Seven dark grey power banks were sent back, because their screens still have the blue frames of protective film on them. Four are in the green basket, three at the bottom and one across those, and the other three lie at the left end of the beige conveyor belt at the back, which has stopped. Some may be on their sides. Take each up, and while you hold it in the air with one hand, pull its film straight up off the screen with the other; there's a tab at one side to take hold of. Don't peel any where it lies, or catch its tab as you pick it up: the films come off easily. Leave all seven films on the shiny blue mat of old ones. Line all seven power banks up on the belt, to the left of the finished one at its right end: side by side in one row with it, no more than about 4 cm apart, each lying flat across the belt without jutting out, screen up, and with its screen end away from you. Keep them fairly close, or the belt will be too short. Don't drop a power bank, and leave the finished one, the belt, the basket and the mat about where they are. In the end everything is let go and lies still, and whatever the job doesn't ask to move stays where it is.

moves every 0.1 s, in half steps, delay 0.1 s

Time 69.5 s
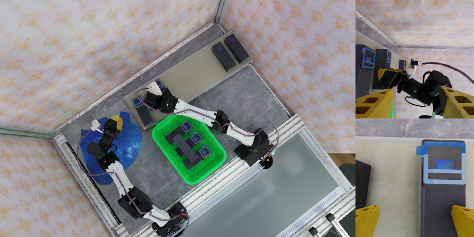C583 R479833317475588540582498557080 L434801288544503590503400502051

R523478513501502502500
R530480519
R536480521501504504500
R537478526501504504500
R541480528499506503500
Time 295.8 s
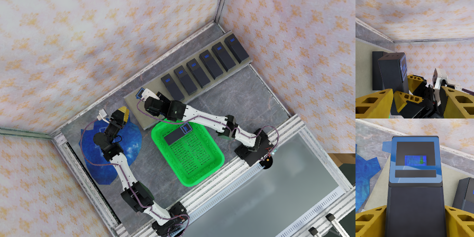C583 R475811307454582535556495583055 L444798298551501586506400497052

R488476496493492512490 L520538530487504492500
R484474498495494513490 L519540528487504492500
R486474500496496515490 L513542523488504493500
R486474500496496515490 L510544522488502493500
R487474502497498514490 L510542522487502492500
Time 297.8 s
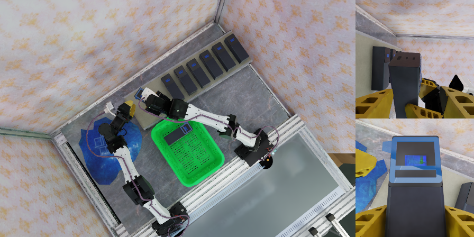C583 R474807307449580532553500585055 L450803306556504583502400503052

R500508500 L499496498
R500506500 L499496498
R500506500 L499496498
R500506500
R500506500
R500506500
R500504500
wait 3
L507496507
L512496514
L513496515
L515500519
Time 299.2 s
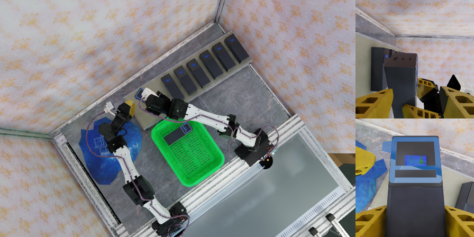C583 R474808307449580531553500585055 L451802306556503583503400502052

L513510520
L512516521
L509520520495498496500
L509524520493498497500
L508522519492498496500
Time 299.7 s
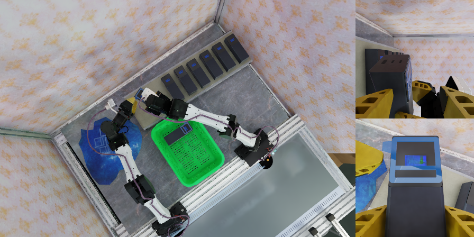C583 R474808307449580531553500585055 L453800309557502582505400500052

L506520515495498496500
L505522511495498496500
L501522509495498496500
L500522507495498496500
L502520506495498496500
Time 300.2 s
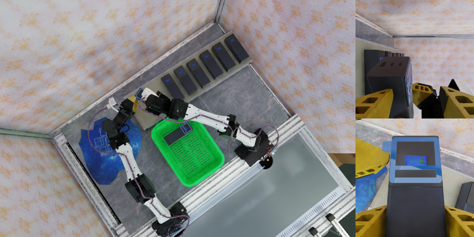C583 R474808307449580531553500585055 L454800310556502583505400500052

L502520506495500496500
L502518506495500496500
L502514503
L501504502
hold
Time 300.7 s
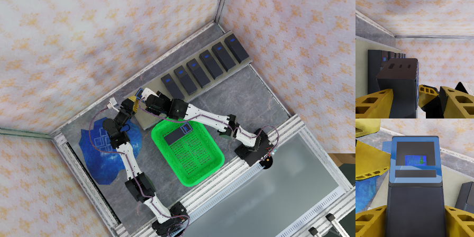C583 R474808307449580531553500585055 L454803311556503583504400502052

L499496498
L499496498
L499496498
L500496500
L502496499
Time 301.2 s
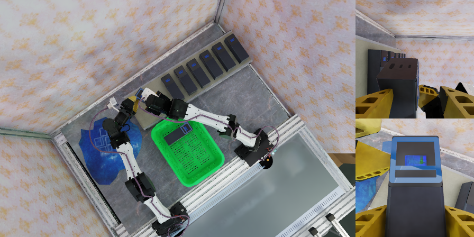C583 R474808307449580531553500585055 L454803311556504583503400502052

L499496498
hold
L500496500
L500496500
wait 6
R500504500 L499496498
L496494498
L496494498
L496494498
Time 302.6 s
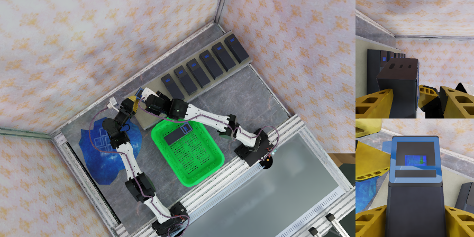C583 R474807307449580532553500585055 L454802311556504583503400502052

L496496498
L496498498
hold
hold
hold
L500498500500500500460
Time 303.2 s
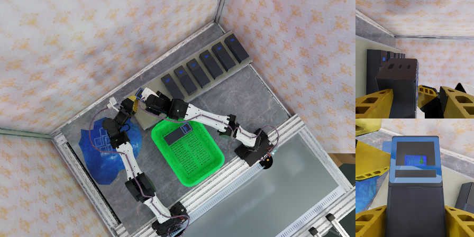C583 R474807307449580532553500585055 L454802311556504583503400503052

L500498500500500500460
L500498500500500500466
L500496500501500502486
hold
hold
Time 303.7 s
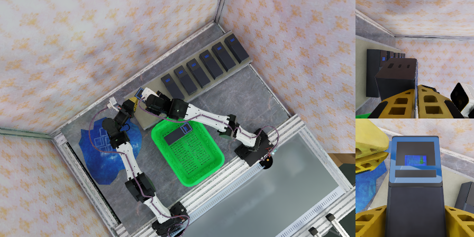C583 R474808307449580532553500585055 L454802311556504583503400503001

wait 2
L500486500
L500472500
L500458500
L502444499
L502436499505500504500
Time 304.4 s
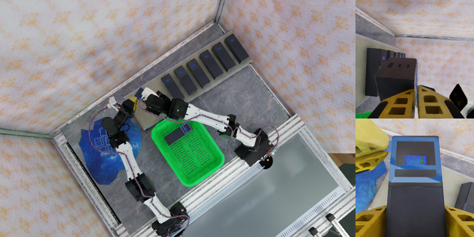C583 R474807307449580532553500585055 L454802312556506582501400507001

L502430496508500504500
R502504499 L502434496512500507500
R503504498 L502442496514500507500
R503506498 L504442495516500509500
R503506498 L504442495516500509500
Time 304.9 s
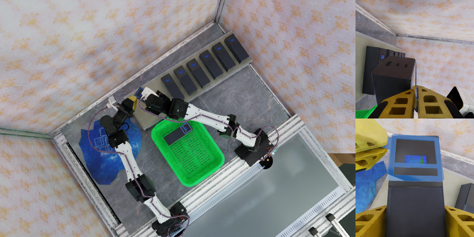C583 R473807307449579532553500585055 L454800312556508583499400510001

R503506498 L504442495516500509500
R503506498 L504442495516500509500
R503506498 L502444496516500509500
R504506499 L504446495516500509500
R504504499 L504454495512500507500
L502488496
L497524502
L496546505488500493500
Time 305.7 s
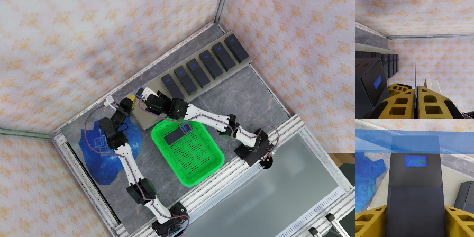C583 R474808307450581532553500585055 L455787311556501583506400498001

L497546507488500493500
L497546507488500493500
L496546505488500493500
L496544505488500493500
L496544505491500494500
L496540505491500494500
L498532504492500496500
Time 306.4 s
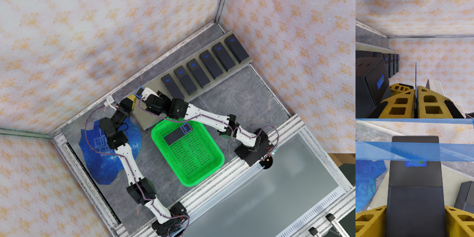C583 R474808307450581531553500585055 L454789311556503583504400500001

L499514503
hold
R496498501 L500492500
R496496501 L500492500
R496496501 L500492500
R497496502 L500492500
R501498504501504502490 L484492484
R500502507501506502490 L470492467
R504504509501510502490 L455492448
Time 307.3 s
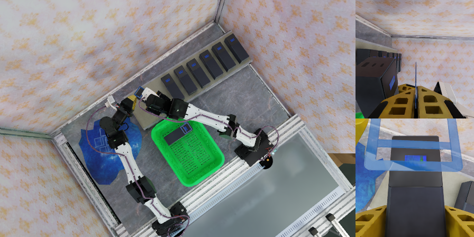C583 R474808307450581532553500585055 L454794311556505583502400504001

R507506514500514500490 L438486431
R511506517500516500490 L435464418509500506500
R510500515503516501490 L461442435514504510500
R513504520503518501490 L475442438510500515500
R514504524504522499490 L477456438505496518500
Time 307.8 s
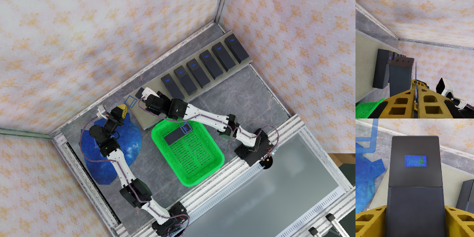C583 R474810307451581532556501583055 L440802302552507585497401511001

R517504529504526499490 L471472428497490517500
R522504533506532501490 L465492427490482517500
R525510541506536501490 L454510429484472518500
R525512536504532499490 L468504449485476517500
R529514539504534499490 L470510455484474518500
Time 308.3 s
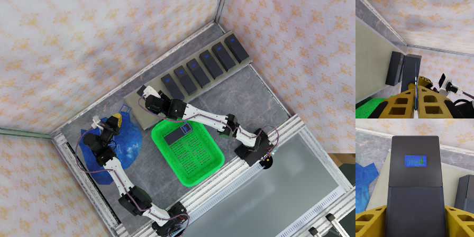C583 R475813310454580538565501576055 L433807291543518588500402520001

R530514545507536500490 L467516455480472521500
R528514541506532498490 L472506459485476517500
R533528541508534497490 L462508455482472520500
R532540544508536497490 L457512452480468521500
R531540539508530497490 L466502458485474520500
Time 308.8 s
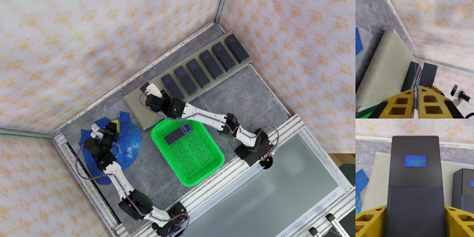C583 R476817313458580543574502567055 L428817284528534590500407536001

R530542530507524496490 L464506457485474520500
R525538529509520499490 L457514459485474520500
R520528525510518500490 L459516458484474518500
R519520524511516502490 L459524460488476518500
R517510522513514501490 L458528463490480517500
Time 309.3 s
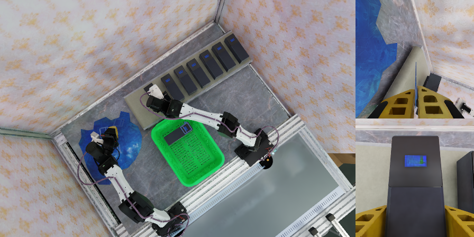C583 R479831315464582544579501562055 L422829277512549586498413550001

R516506523513512501490 L458532466492482517500
R517496522513512501490 L459510479499486520500
R517492522512512499490 L462514487503490519500
R520490523512512499490 L467518494504496517500
R522490521511512498490 L471524496506498515500
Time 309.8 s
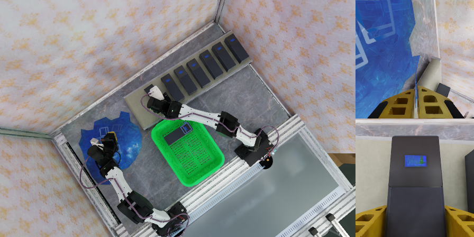C583 R478837315462581545579503561055 L418839272502557582495418557001

R523492520511512498490 L471530496505498511500
R525492519511512495490 L477532494504498509500
R525488519509512496490 L479526497504500509500
R525486519509512496490 L482512498505500511500
R525488519509512496490 L483508500505500511500
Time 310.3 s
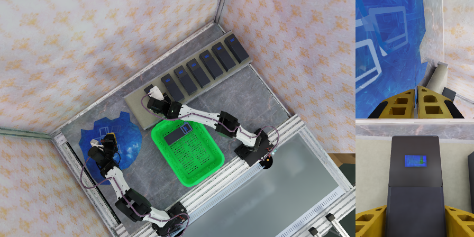C583 R478838315462580546579503561055 L415845271501557582496418557001

R525490519508512494490 L482508498504500509500
R525492519508512494490 L482514498506500508500
R525492519508512494490 L482518498504500507500
R525494519508512494490 L483516497506500508500
R528494520508512494490 L486508497506500508500
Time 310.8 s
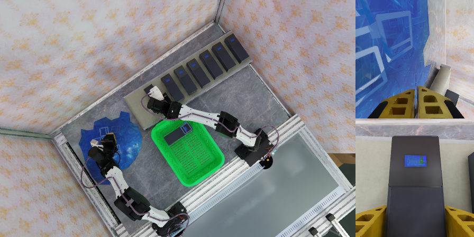C583 R477838315461580546579503561055 L414848271500557582497418557001

R527494518508512494490 L487500499506502508500
R527494518508512494490 L487496499506502508500
R527494518508512494490 L487496499504502507500
R528494520508512494490 L488496501504502507500
R527492518507512493490 L488496501504502507500
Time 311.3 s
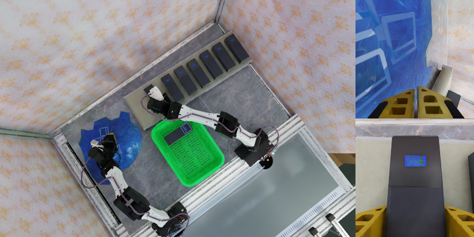C583 R477838315461580547579503561055 L414849270499557582497418557001

R528492520505510494490 L491496501504502507500
R528492520505510494490 L494494502503500505500
R527492518505510494490 L498494504
R526492516505510494490
R526492516505508494490
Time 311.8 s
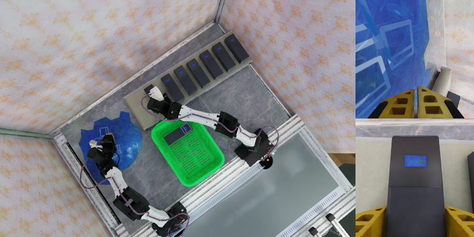C583 R478839315462579548580502560055 L412848270498555583500417555001

R521492513504506495490
R517492508503502493490
R511492502503498493490
R504492495
R498492489
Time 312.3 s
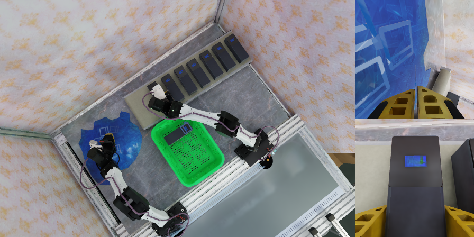C583 R481839319467579552583499555055 L412848271498555583500417555001

R494492487
R494492487
R494494487
R492494488
R492494491
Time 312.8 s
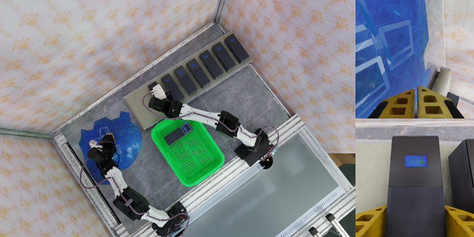C583 R482838319468579552583497556055 L412848271498555583500417555001

R491494494
R491494494
R492502496
R491510497
R493510497498500504514 L499500498500500500518
R493510497498500504509 L499500498500500500518
R493510497498500504508 L502500499500500500513
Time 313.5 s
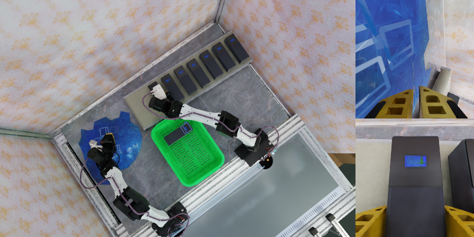C583 R481835319466577553583499556060 L412848270498555583500417555011

R502554489492498491500
R517638479481494469500
R525692476476494454500
R526692475476494454500 L498496501
R523676477478494457500 L498496501
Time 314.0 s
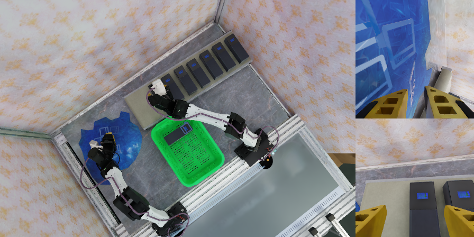C583 R478819321454566559583508555064 L412849270498556583499417556017

R521640481482496466500 L498496501
R516576484487498477500 L500482486
R511518488494498487500 L500466471
R500500500500500500500 L500500500
L500500500500500500500
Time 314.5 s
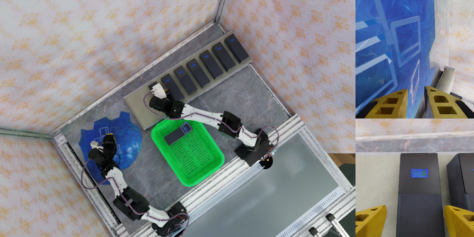C583 R481833319463576553583501556064 L413850269498557582498418557017

R496496505 L499494506
R496496505 L495494503
R495494506 L496492505
R495492506 L498492504
R493492507 L496492505
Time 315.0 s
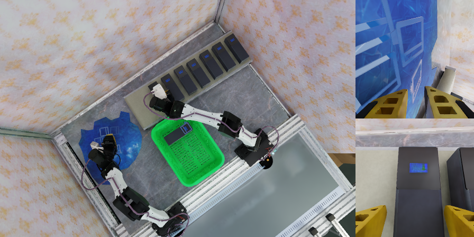C583 R481834319464577552583500557064 L413851268498557582498418557017

R495492506 L495494503
R497470502 L497478488
R501450497 L498462472
R523418499 L503422462503510508500
R544384504505502504500 L504380449505518514500
R567390520506502505500 L510364457508526519500
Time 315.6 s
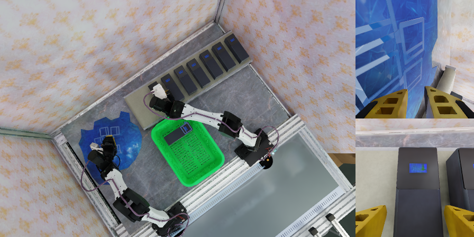C583 R482833318465578552582500557064 L413848266498557582499418557017

R580406533508500509500 L519372470509530520500
R593444548506500505500 L526392485508534519500
R566472544505500504500 L528424488503530512500
R553480539506498505514 L535434488505530514500
R551474536508494509514 L541434486507532517500
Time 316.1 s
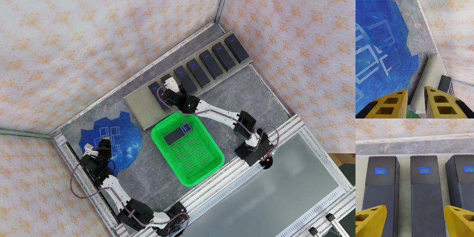C583 R498823325466576555584499554066 L414831263504554584516417553017

R555466535508494512508 L543430488508534519500
R544452536509496513500 L552426491511540527500
R532450536510496515500 L561424497513544530500
R511458519509494513500 L575432497514550531500
R502466506507494510500 L580438501515552533500
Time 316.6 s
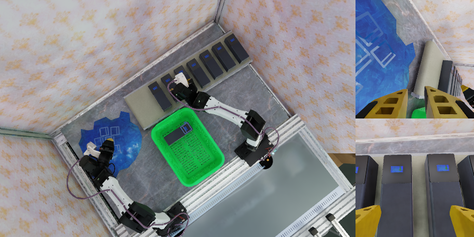C583 R509824331465575556584499554077 L419825261514554583536419546017

R494468502506494508500 L590444504514556534500
R494468502506496508500 L594446506515556536500
R497468502504496507500 L593444505516556535500
R498468501504498507500 L589442503516554535500
R498472501504498507500 L588442501516554535527
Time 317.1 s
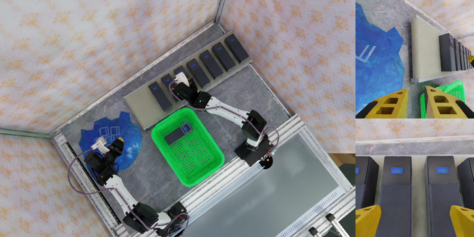C583 R508823331463574556583500556077 L433822263528554580562427528017

R499478503503500505500 L589444500515554533527
R499490503 L593448498517556532540
L594450496517556532528
R501504502 L596454495516554530515
R501504502 L598454494516554530500
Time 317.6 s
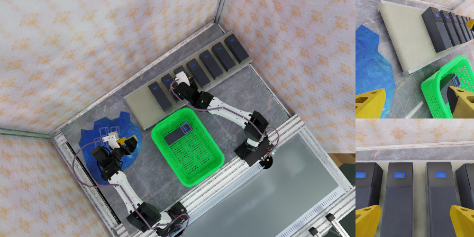C583 R508819331460572557583501556077 L446820265540556572581441501070

L598454494516554530500
L598456494514552531500
L596460493514550531500
L595464491512550533500
L595468491511550534500
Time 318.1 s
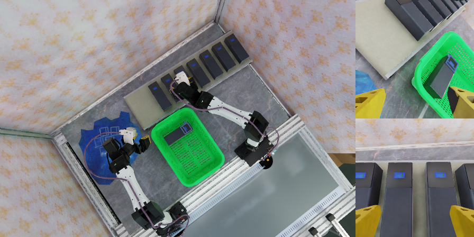C583 R508819331460572557583501556077 L463818268551560562586458470071

L594472492511548534500
L595478491511548534500
L594482489510546532500
L594482489510546532500
L591480491511546534500
